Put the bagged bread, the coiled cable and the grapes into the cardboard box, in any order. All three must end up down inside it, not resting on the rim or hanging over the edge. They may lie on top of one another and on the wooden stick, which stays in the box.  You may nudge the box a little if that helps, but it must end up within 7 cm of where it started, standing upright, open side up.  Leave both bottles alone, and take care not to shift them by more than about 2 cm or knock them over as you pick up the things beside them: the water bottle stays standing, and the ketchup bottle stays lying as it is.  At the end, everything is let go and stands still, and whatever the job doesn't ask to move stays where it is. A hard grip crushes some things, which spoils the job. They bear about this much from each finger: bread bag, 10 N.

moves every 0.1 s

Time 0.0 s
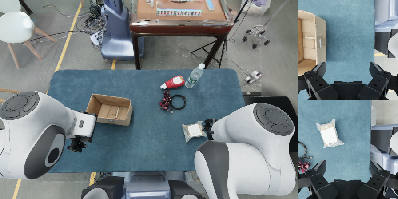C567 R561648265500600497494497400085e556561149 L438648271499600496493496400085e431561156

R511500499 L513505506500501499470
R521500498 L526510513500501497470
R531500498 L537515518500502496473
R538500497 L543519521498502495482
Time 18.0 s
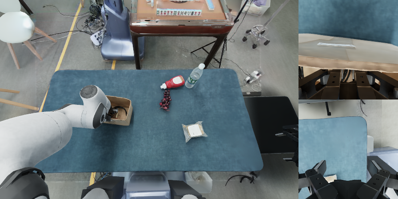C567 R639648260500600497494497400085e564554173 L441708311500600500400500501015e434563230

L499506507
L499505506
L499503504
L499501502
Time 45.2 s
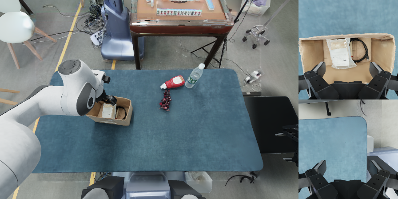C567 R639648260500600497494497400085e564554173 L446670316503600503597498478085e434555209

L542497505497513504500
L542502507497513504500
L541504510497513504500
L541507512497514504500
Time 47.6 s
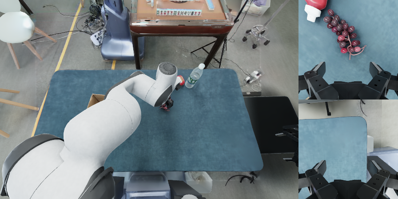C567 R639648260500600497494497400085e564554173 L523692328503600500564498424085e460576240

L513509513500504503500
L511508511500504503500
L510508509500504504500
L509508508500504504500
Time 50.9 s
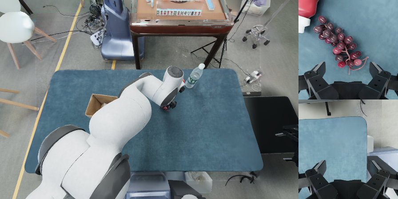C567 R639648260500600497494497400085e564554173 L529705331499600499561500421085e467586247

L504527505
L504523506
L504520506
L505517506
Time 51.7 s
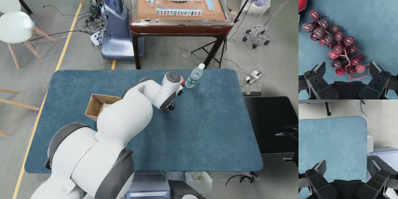C567 R639648260500600497494497400085e564554173 L529713330499600499561500421085e468590249

L506512507
L506510507
L506508508
L506506508
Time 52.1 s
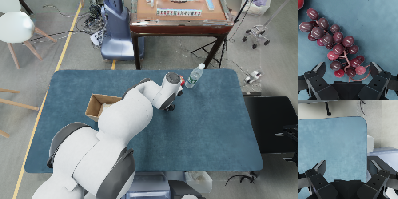C567 R639648260500600497494497400085e564554173 L529715330499600499561500421085e468591250

L505506508
L505506508
L505506508
L505505506
L503504504
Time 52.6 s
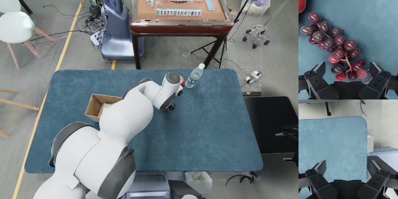C567 R639648260500600497494497400085e564554173 L529716332500600500561500421085e469592250

L502502503
hold
hold
hold
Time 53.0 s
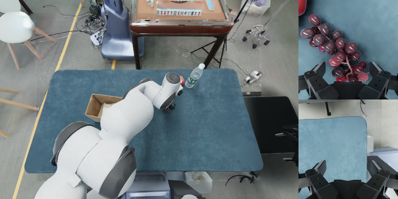C567 R639648260500600497494497400085e564554173 L530716333500600500561500421085e469593251

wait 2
L499499498
L499499498
L499499498
L499499498
L499499498
L499499498500500500460
L499499498500500500460
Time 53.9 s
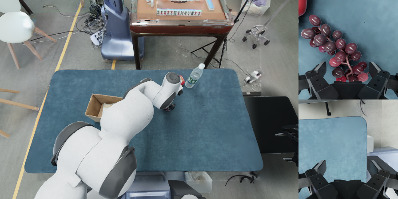C567 R639648260500600497494497400085e564554173 L530716333500600500561500421078e469593251

L499499498500500500460
L499499498500500500460
L499500498499500500460
L499500498499500500460
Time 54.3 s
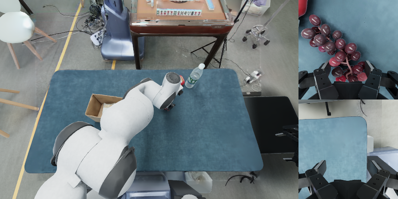C567 R639648260500600497494497400085e564554173 L530716333500600500561500421064e469593251

L499500498499500500460
L499500498
L499500498
L499500498
L499500498
L499478498
L498455498
L487436496498508501490
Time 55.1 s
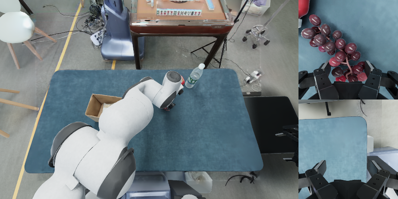C567 R639648260500600497494497400085e564554173 L530711332499600499560500420064e468590249

L476424494497516501490
L465433492496523501490
L458447490496527501490
L456461489495528502490
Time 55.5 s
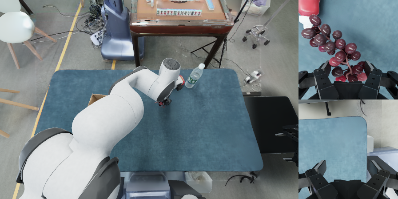C567 R639648260500600497494497400085e564554173 L520692331497600496543498410064e461580244

L456470487495529502490
L458472488495529502490
L459470488495530502490
L460468489495530502490
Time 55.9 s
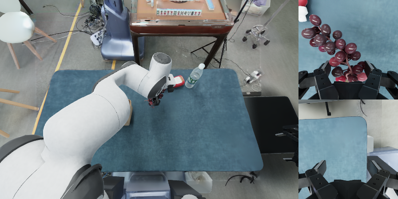C567 R639648260500600497494497400085e564554173 L507684328492599491516493402064e454573240

L460467490496530502490
L460467490496530502490
L459467490496530502490
L459468490496530502490
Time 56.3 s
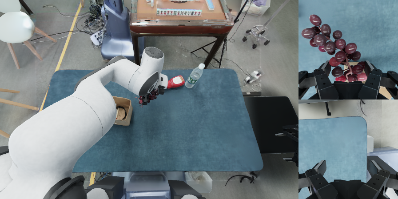C567 R639648260500600497494497400085e564554173 L495675325487599489488488402064e449568234

L458470490496530502490
L458472490495530502490
L457475490495529502490
L456478490496529503490
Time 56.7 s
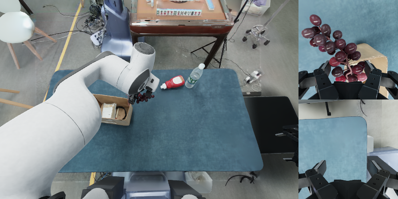C567 R639648260500600497494497400085e564554173 L482668322481598489461482410064e445563228

L455481490497529503490
L454485490498529504490
L453487489499529504490
L453490490500528504490
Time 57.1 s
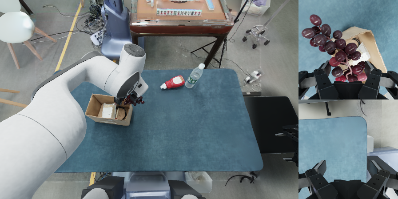C567 R639648260500600497494497400085e564554173 L469665320475596490441477422064e442560222

L454493491501528503490
L467495494501520502490
L470496495501518501490
L474497497501518501490
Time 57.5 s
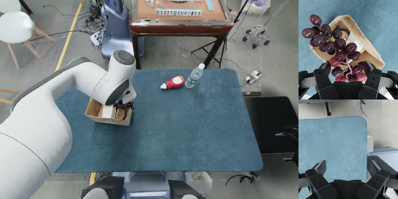C567 R639648260500600497494497400085e564554173 L457664316469595495427473437064e440557215

L475497499502517501490
L480497500502514501490
L482497501502512500490
L485496502502511500490
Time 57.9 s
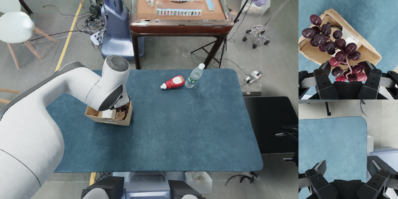C567 R639648260500600497494497400085e564554173 L450664315467594499420471448064e438556210

L486496503502510500490
L488496503502509500490
L489496503502509500490
L490497504502508500490
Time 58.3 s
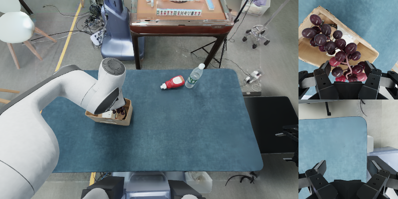C567 R639648260500600497494497400085e564554173 L446664314466594501417470453064e437555208

L490497504502508500490
L491497505501507499490
L494496505501506499490
L496496506502504499490
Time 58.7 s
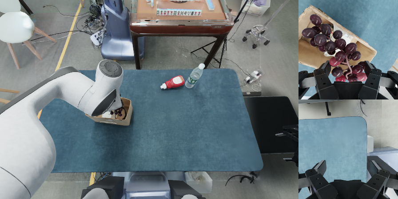C567 R639648260500600497494497400085e564554173 L444664313465594502415469457064e437555207

L499496506502503499490
L499496507502503499490
L500497507502503499490
L500497507502503499490
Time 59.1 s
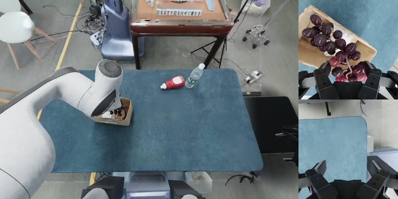C567 R639648260500600497494497400085e564554173 L444663313465594503415470457064e437555206

L499497506502502499490
L499498504
L499499502
hold
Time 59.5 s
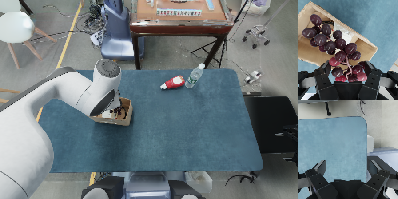C567 R639648260500600497494497400085e564554173 L444663315466594505414471458064e437555206

hold
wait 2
L501510499
L500520498500498500490
L500534498
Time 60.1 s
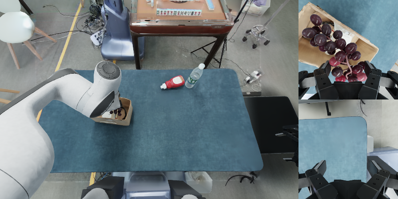C567 R639648260500600497494497400085e564554173 L444665314466594505413471459064e437555207

L500545499
L501552502
L501555503
L501553504
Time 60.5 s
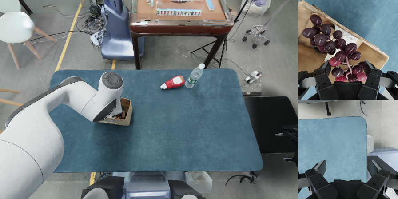C567 R639648260500600497494497400085e564554173 L444678313466594505413471459064e437556212

L501548505
L501540505
L501533506
L500527506
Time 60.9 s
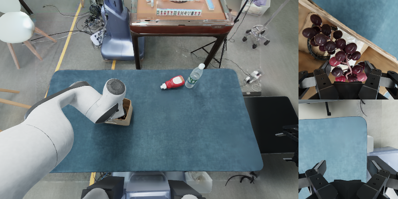C567 R639648260500600497494497400085e564554173 L444689313466594505413471459064e438559220

L500523505
L500520505
L500518505
L501516505
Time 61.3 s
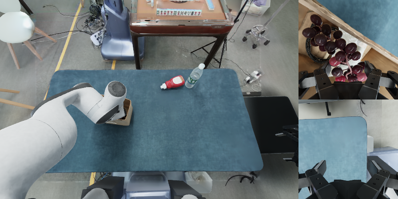C567 R639648260500600497494497400085e564554173 L444694313466594505413471459064e438560223

L501516505
L501516505
L500515505
L500512505
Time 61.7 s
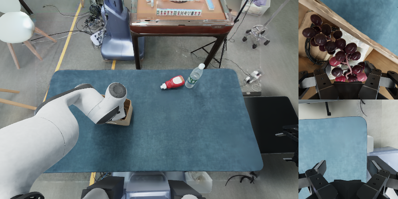C567 R639648260500600497494497400085e564554173 L444696313466594505413471459064e438561224

L500510505
L500508504
L500508504
L500508504
L500508504
